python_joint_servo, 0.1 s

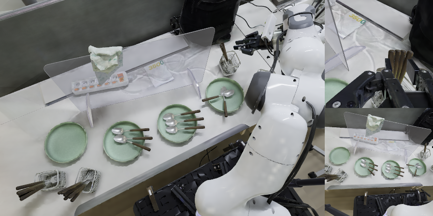R joints -46 49 -12 -76 67 101 56, 576 -464 217, 63 53 -57, 64 -77 0, 30. Camera 138 173 1039, 34 -17 -92, -45 -89 0
arm.servo_j([-0.803, 0.859, -0.217, -1.327, 1.175, 1.757, 0.974])
arm.gripper.move(0.030)

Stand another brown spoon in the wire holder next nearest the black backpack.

arm.servo_j([-0.807, 0.802, -0.239, -1.343, 1.129, 1.717, 0.994])
arm.gripper.move(0.031)
